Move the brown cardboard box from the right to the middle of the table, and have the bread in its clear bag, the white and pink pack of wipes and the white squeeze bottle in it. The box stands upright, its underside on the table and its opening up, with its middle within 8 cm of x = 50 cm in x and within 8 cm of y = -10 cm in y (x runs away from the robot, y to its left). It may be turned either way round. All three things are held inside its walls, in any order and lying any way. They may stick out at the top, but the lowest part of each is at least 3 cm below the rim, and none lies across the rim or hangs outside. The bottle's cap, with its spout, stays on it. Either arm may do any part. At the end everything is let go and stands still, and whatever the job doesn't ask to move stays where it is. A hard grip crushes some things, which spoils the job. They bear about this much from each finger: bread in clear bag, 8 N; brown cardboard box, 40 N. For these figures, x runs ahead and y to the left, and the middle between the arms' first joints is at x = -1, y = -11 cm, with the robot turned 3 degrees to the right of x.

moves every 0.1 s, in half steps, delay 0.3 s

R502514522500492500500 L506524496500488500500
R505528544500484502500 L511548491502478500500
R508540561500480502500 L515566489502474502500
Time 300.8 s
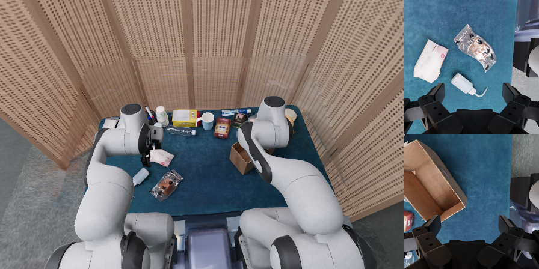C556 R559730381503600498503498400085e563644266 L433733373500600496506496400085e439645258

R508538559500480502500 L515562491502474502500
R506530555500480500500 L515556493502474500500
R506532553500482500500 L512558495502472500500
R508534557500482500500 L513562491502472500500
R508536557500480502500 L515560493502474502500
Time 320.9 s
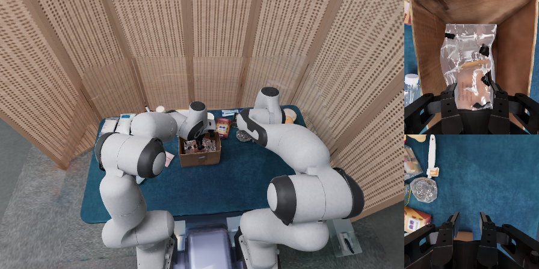C556 R561744408500600500510500401030e564637297 L490777416500600501508501400044e442647331

L500510500
L500516500
L500516500
L498514500
L500508500
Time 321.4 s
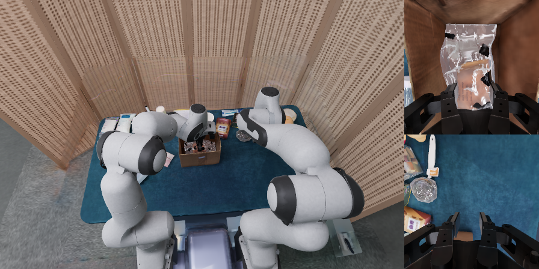C556 R561744408500600500510500401030e564637297 L490781417500600501508501400044e442648334

L500504500500500500505
L500500500500500500505
hold
hold
hold
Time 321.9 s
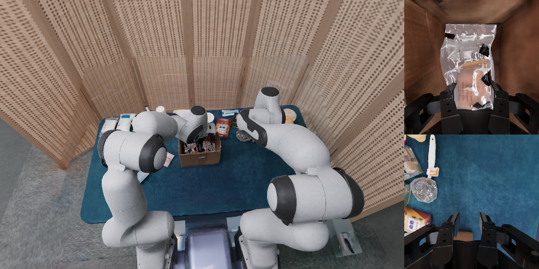C556 R561744408500600500510500401030e564637297 L490783417500600501508501400049e442649335

hold
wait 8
L500454500
L500408500
L498374500
L498382496
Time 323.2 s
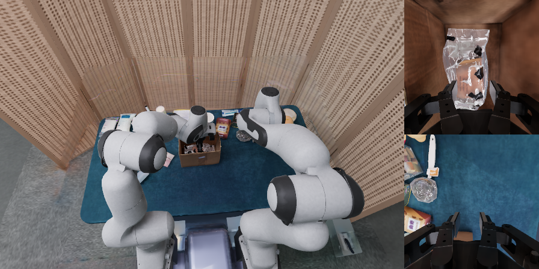C556 R561744408500600500510500401030e564637297 L490781417500600501509501400049e442648332

L474436500498504498536
L448472504498508498536
L431506507498508498533
L437514506500510500525
L441518506500510500517
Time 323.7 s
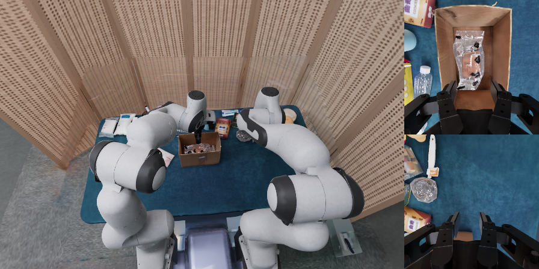C556 R561744408500600500510500401030e564637297 L484757417499600501506501400060e443642319

L437518506500510500509
L433516507502508498500
L437516508502508498500
L440516504500510498500
L437516506500510500500
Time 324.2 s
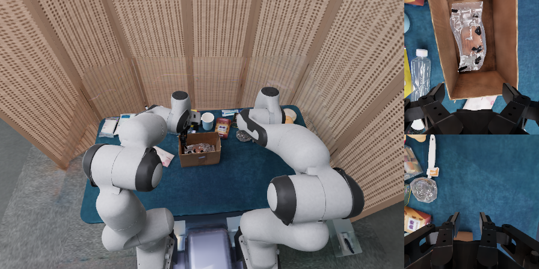C556 R561744408500600500510500401030e564637297 L466761418500600500497500400085e441641318

L437518510500510500500
L437520510500510500500
L437520510500508498500
L435518510502508498500
L437518508502510500500
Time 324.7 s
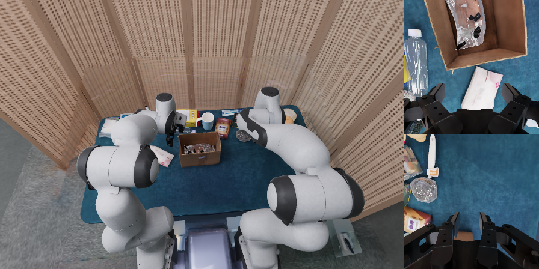C556 R561744408500600500510500401030e564637297 L450765419500600500488500401085e437641319

L439518508500510500500
L437518508500510500500
L435518512500510500500
L435520510500510500500
L437518510500510500500
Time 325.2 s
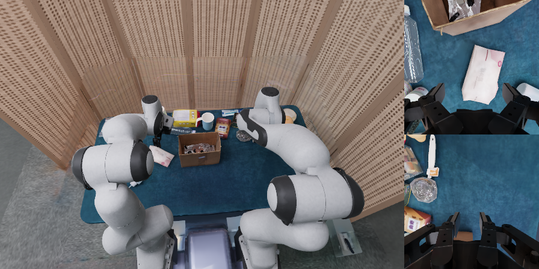C556 R561744408500600500510500401030e564637297 L433769421500600500480500402085e433642321

L435518510502508498500
L435518510502508500500
L437522510500510500500
L441526512500510500500
L451542511500508500500
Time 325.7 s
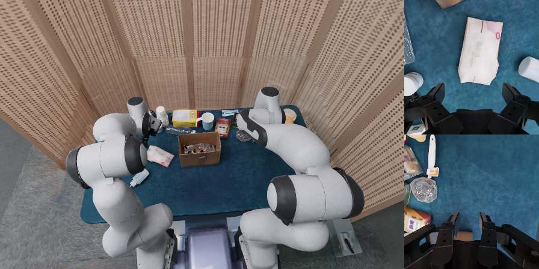C556 R561744408500600500510500401030e564637297 L415774422500600500472500404085e427645325

L459554507
L481560507
L491552507
L498542506
L498522504500502500500
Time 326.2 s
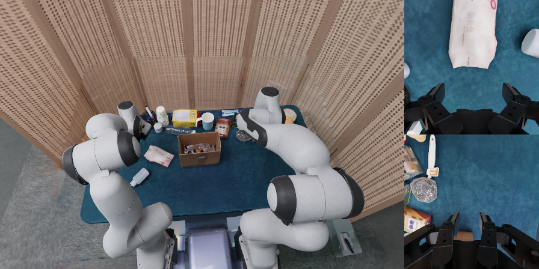C556 R561744408500600500510500401030e564637297 L404785423500600500467500406085e421649331

L498518504
L498518504
L500526504
L500524506
L498516504
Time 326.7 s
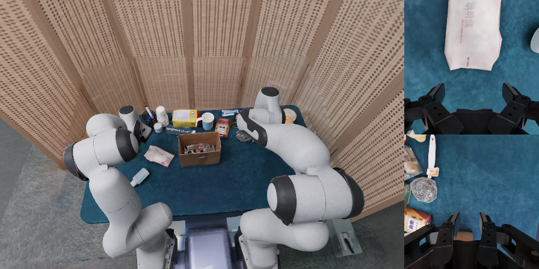C556 R561744408500600500510500401030e564637297 L404791423501600499466500406085e418652336

L498514504
L500516504
L500518504
L500512504
L498504504
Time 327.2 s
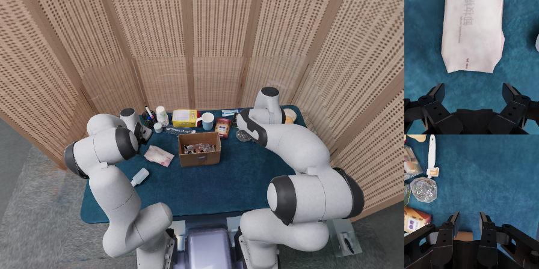C556 R561744408500600500510500401030e564637297 L404796423501600499466500406085e416654338

hold
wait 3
L493520510
L489538517502500500500
L493548514
L502540502
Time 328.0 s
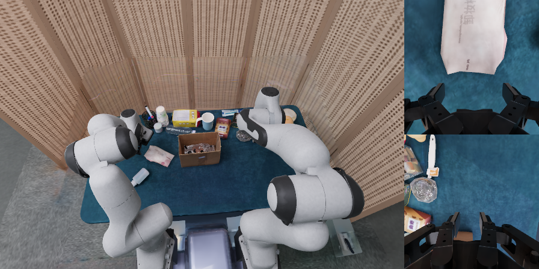C556 R561744408500600500510500401030e564637297 L403799424500600500466500406085e415657341

L508524497
L512510497
L514504495
L514498495
L513496493
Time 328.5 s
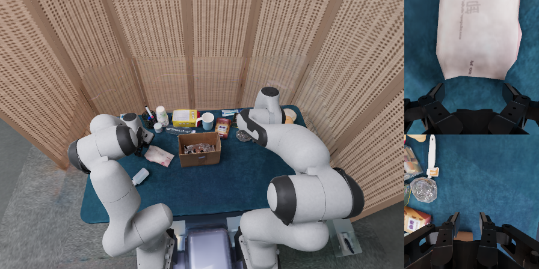C556 R561744408500600500510500401030e564637297 L404806425501600500466500406085e414660345

L513498493
L515500493
L512500495
L506498498
hold
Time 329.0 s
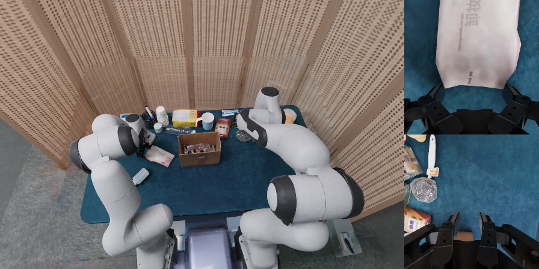C556 R561744408500600500510500401030e564637297 L407806424501600500466500406085e415660345

hold
hold
L498498498500500500460
L498498498500500500460
L500500498500500500460
L500504498500500500460
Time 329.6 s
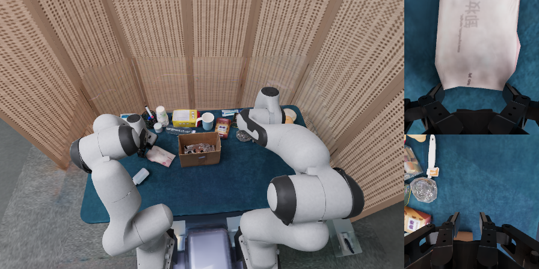C556 R561744408500600500510500401030e564637297 L408806424500600500466501406082e416660345

L500504498500500500460
L500502498500500500460
hold
hold
hold
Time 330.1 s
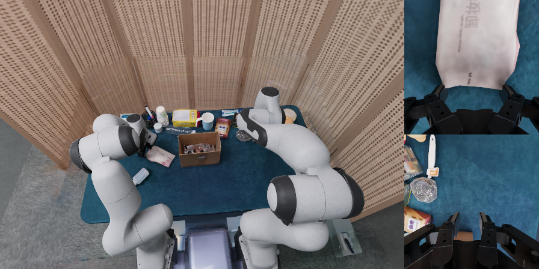C556 R561744408500600500510500401030e564637297 L408806423500600501466501406075e417657342

hold
L500458498
L500414498
L500376500
L502376498
L506394498
L504396500
L506388498
L510386499
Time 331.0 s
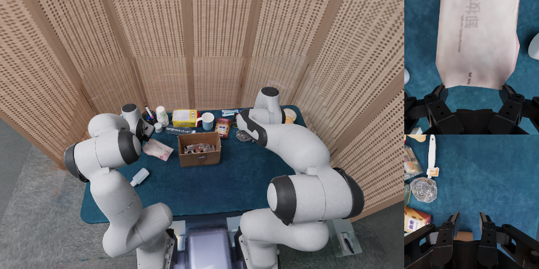C556 R561744408500600500510500401030e564637297 L408781423500600501466501406075e423648330

L534422494500494500490
L555456494500490498490
L571490491500488498490
L569496491500488500490
L565494490500488500490
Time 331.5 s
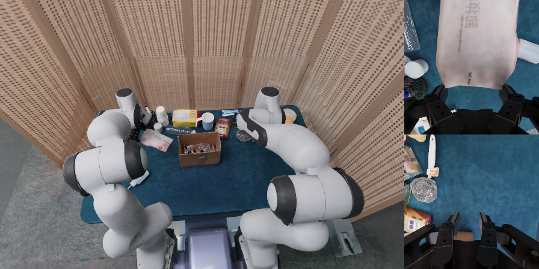C556 R561744408500600500510500401030e564637297 L413759422500600501470501405075e430642318

L567496493500488500490
L567496493502488500490
L565496492502488500490
L567494491502486500490
L567494491500486500490
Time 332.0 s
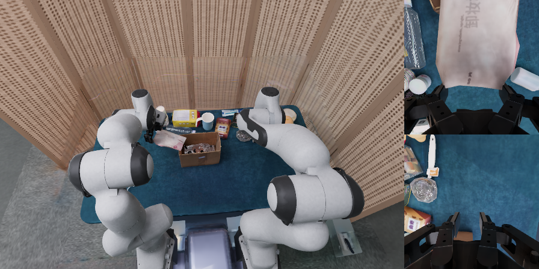C556 R561744408500600500510500401030e564637297 L431760420500600500481500402075e435640316

L567496493500488500490
L567496493500488500490
L565496490500488500490
L567496491500488500490
L561496490500488500490
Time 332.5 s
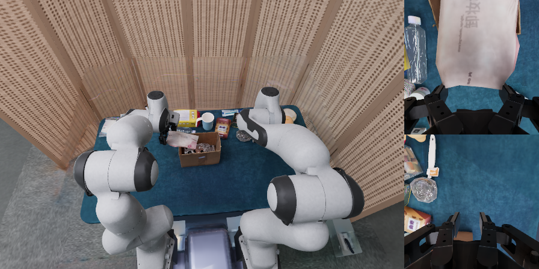C556 R561744408500600500510500401030e564637297 L448760418500600500493500400075e439640314

L551494493502490500490
L538496495502492500490
L522496498
L518496497500498500490
L518494499500496500490
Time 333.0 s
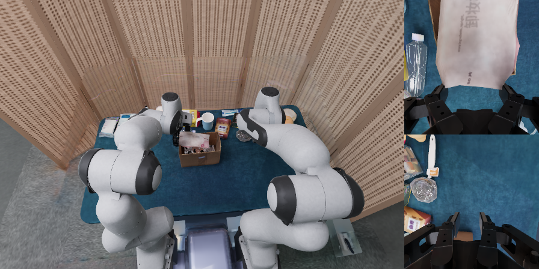C556 R561744408500600500510500401030e564637297 L462760416499600500503500400075e441640314

L524494500
L522496500500498500490
L518496501500496500490
L516496501
L518494501
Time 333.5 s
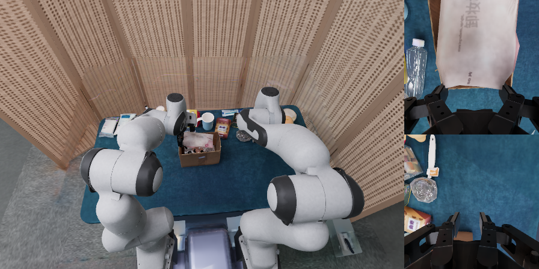C556 R561744408500600500510500401030e564637297 L466760415499600500506500400075e442640314

L516496499500498500490
L508496501
L504496500
L502496502
L502496502
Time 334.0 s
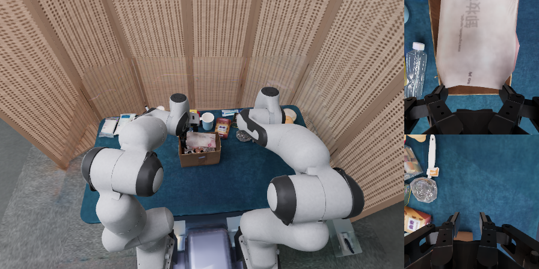C556 R561744408500600500510500401030e564637297 L469760415499600500508500400074e442640314

L502496502
L502494502
L502496500
hold
hold
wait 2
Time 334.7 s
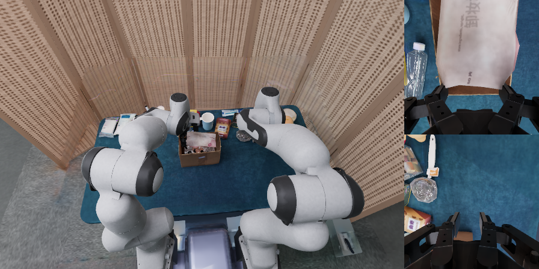C556 R561744408500600500510500401030e564637297 L469760415499600500507500400074e442640315

L502518500500498506490
L504536500499498510490
L506534502499500508490
L502524506499500516490
L492516505500500530490
L500524504498500536490
L504526506498500528490
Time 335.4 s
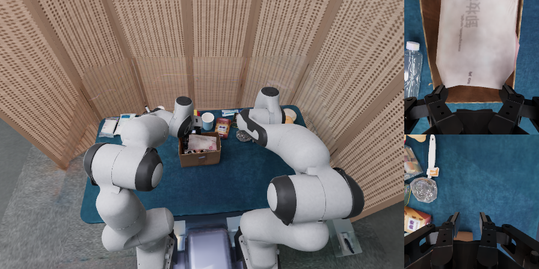C556 R561744408500600500510500401030e564637297 L469766414492600499508500400074e441642320

L493518508498500522490
L494506506499500512490
L500508502499500512490
L498512504499500516490
L500518504499500520490
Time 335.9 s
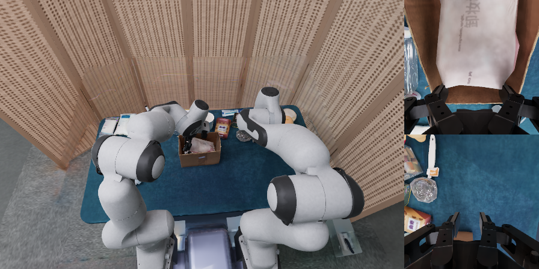C556 R561744408500600500510500401030e564637297 L469770414469595498508500400074e442645328

L504516504499500518490
L500508504499500510514
L498502504500500502511
L496500504500500498511
L498500502500500498506
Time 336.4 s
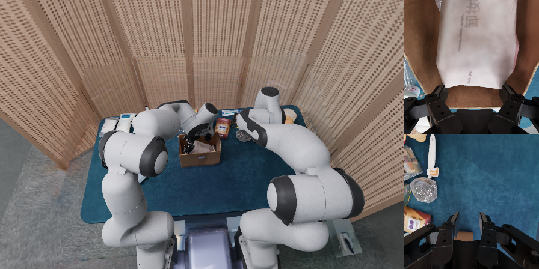C556 R561744408500600500510500401030e564637297 L469773414456590497508500400074e443648333

hold
hold
hold
hold
hold
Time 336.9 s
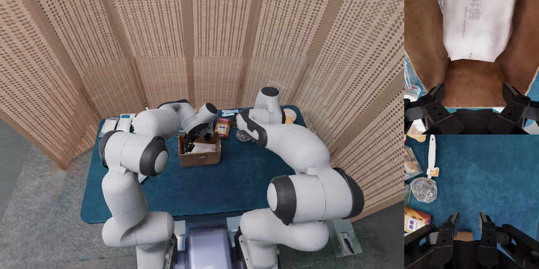C556 R561744408500600500510500401030e564637297 L469773415457590497508500400085e444648332

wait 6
L500454500
L500406500
L479410487504494498500
L460458473506486494500
L442524464507482488500
L442534472509482487500
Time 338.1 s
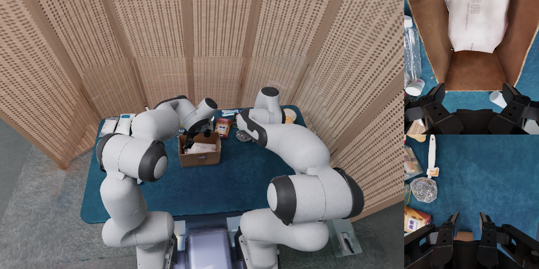C556 R561744408500600500510500401030e564637297 L468758415457590498510502401085e444644325

L448526468509482491500
L450524466509482491500
L448526468507482488500
L444528470507482488500
L444526468507482490500
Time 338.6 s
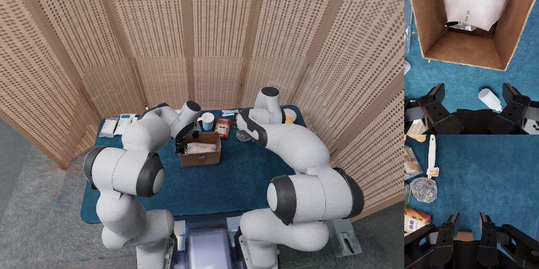C556 R561744408500600500510500401030e564637297 L452765405468595498529508405085e443640312

L450526468507482490500
L448526468507482488500
L446528470505482488500
L446528470505482488500
L448526470505482490500
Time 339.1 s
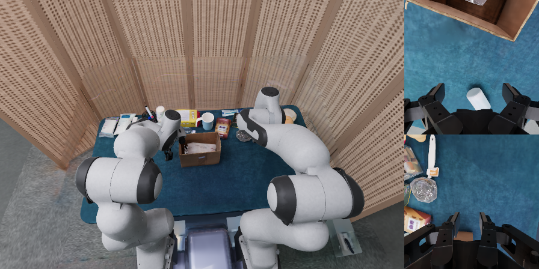C556 R561744408500600500510500401030e564637297 L439771398477597498545509411085e442638306

L448526470505482490500
L446526468505482490500
L448526470503480488500
L448526470503480488500
L452524473503484490500
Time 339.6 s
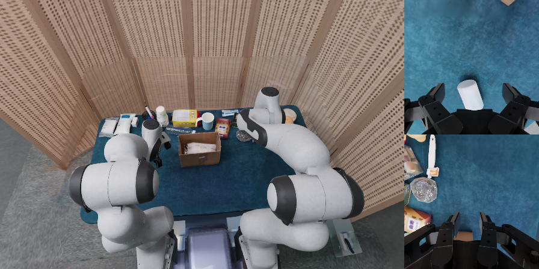C556 R561744408500600500510500401030e564637297 L423779389487599499563507423085e439638305

L459524479503488492500
L471520484501490492500
L486510493500494496500
L488508493500496496500
L486510493500494496500
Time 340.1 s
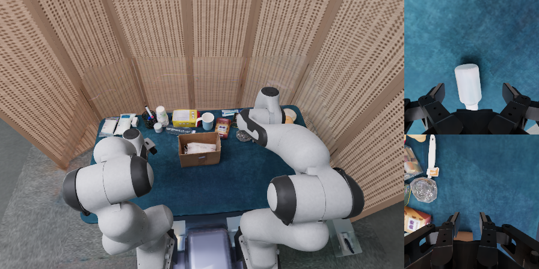C556 R561744408500600500510500401030e564637297 L412784383495600500573504432085e436638305

L483512491500494496500
L484510493500496498500
L490508495498496498500
L490506495498496498500
L488508495498496496500
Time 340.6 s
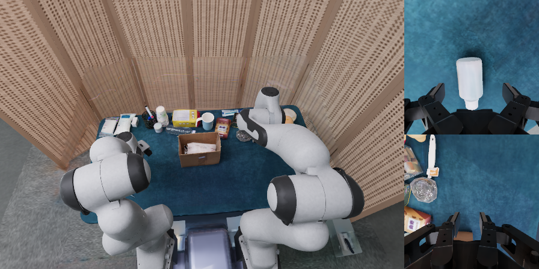C556 R561744408500600500510500401030e564637297 L408785381497600500576502435085e434638307

L490508495
L494506498
hold
hold
hold
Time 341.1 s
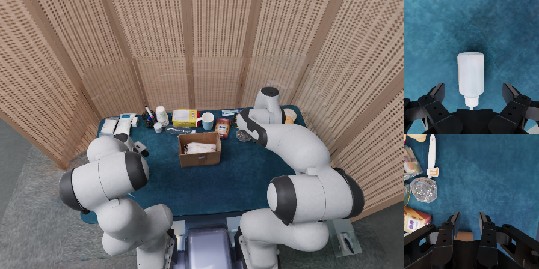C556 R561744408500600500510500401030e564637297 L406787379499600500578500438085e433639308

hold
hold
hold
hold
L498522500500498500500
L496542502
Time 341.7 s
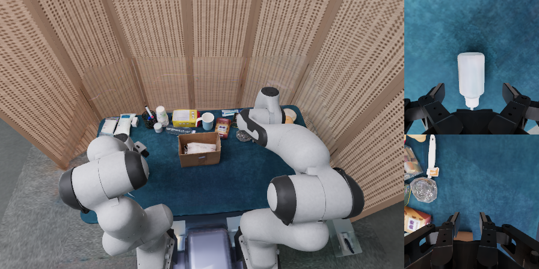C556 R561744408500600500510500401030e564637297 L406787380499600500578500437085e432639309

L494538502
L494528502502498500500
L494518502
L496528500
L498522500
L498514502
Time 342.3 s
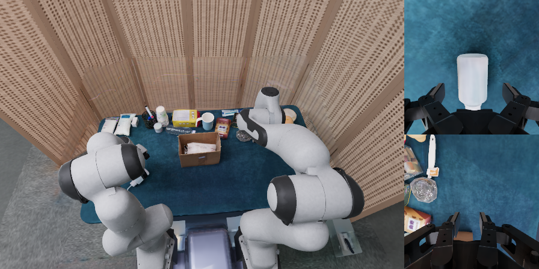C556 R561744408500600500510500401030e564637297 L405795380500600500579500438085e428641316

L498508500
L498514498
L498516500
L498514502
L498514502
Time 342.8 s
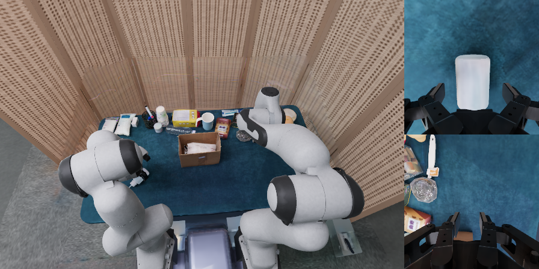C556 R561744408500600500510500401030e564637297 L405799380500600500579500439085e425643321

L498508500
hold
hold
hold
hold
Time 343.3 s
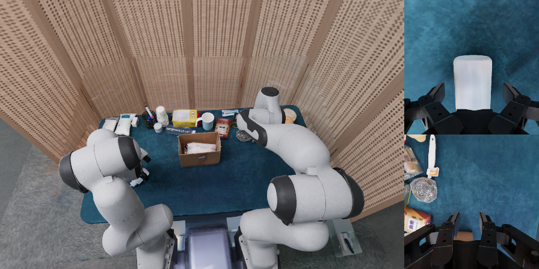C556 R561744408500600500510500401030e564637297 L405802380500600500579500439085e424645324

L500498500500500500460
L500498500500500500460
L500500498500500500460
L500500498500500500460
L500500500500500500460
L500500502500500500460
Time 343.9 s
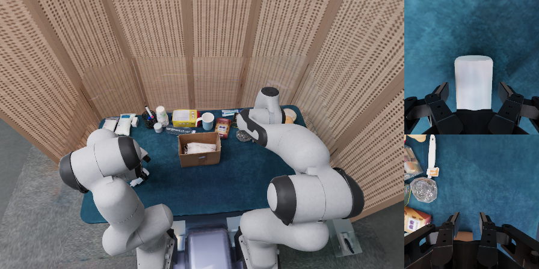C556 R561744408500600500510500401030e564637297 L405802380500600500579501439065e424644324

L500500500500500500460
L500500500500500500460
L500500500500500500460
L500500500500500500460
hold
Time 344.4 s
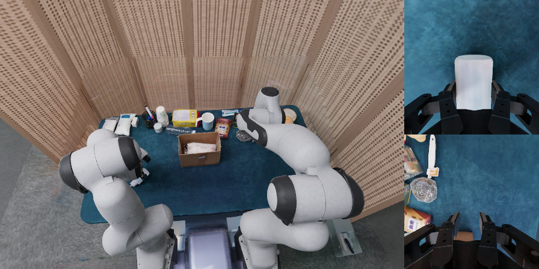C556 R561744408500600500510500401030e564637297 L405802380500600500579501439048e425644322

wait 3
L514456505500504500490
L527410512500510500490
L539376513500512500490
L537382509498512498490
L537400511498512498490
L539400517500514498490
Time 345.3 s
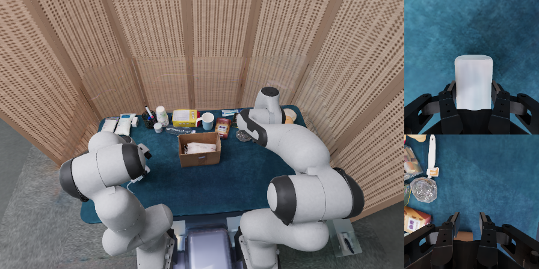C556 R561744408500600500510500401030e564637297 L409786382499600501575501434048e431640311

L547412517500516500490
L553430516498516500490
L555458522498514500490
L556468526500514498490
L558478524500516500490
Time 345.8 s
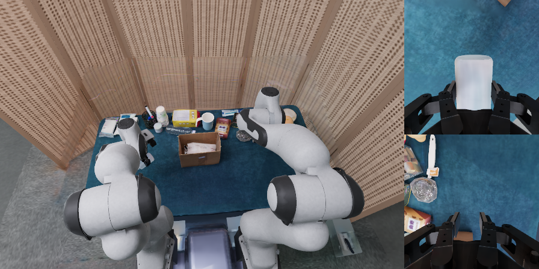C556 R561744408500600500510500401030e564637297 L421763386500600500565501424048e443637289

L563482522500518500490
L564490525500516500490
L562498528500516500490
L562504528498516500490
L564502530500516500490
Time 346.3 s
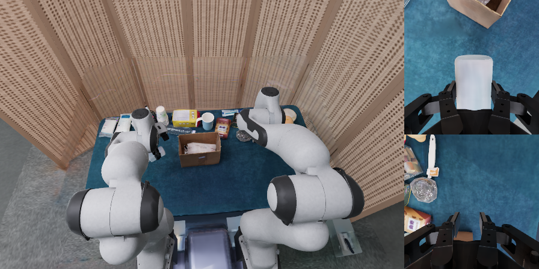C556 R561744408500600500510500401030e564637297 L437757392500600501553501415048e445638288

L562500528500516500490
L562500528500516500490
L562502528500516500490
L562502530500516500490
L562500528500516502490
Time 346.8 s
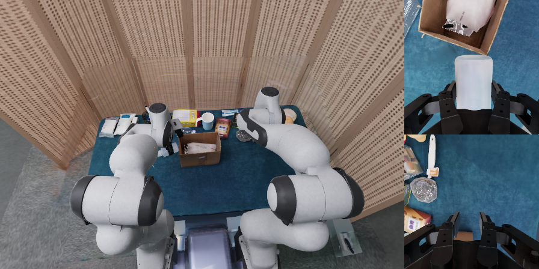C556 R561744408500600500510500401030e564637297 L454757399500600501539500408048e444638295

L564500530500516502490
L564500529500516500490
L562500528500516500490
L560502528500518500490
L564502529498518500490
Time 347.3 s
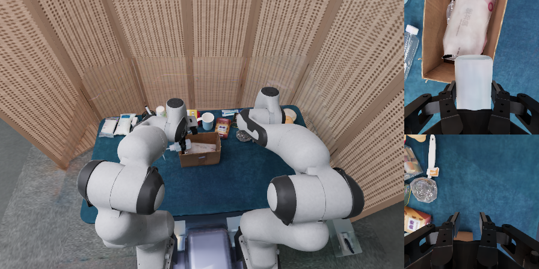C556 R561744408500600500510500401030e564637297 L471757406500600501525501403048e444638304

L558500528498514500490
L547498523500512502490
L537498519500510502490
L521502510
L517502509500504500490
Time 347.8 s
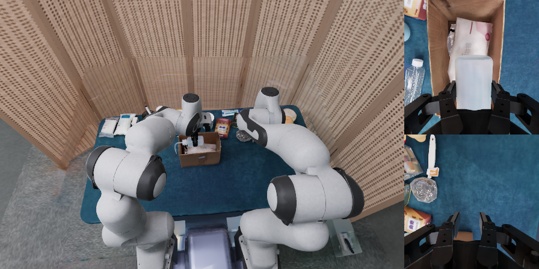C556 R561744408500600500510500401030e564637297 L487757413500600500509500400048e445640315

L515500509500506500490
L521500510500506500490
L517500509
L511502509500504500490
L514500507
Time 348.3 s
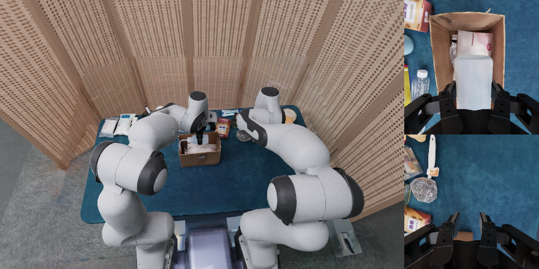C556 R561744408500600500510500401030e564637297 L492757415501600500505500400048e445642318

L516500507500504500490
L513500509
L508500507
hold
hold
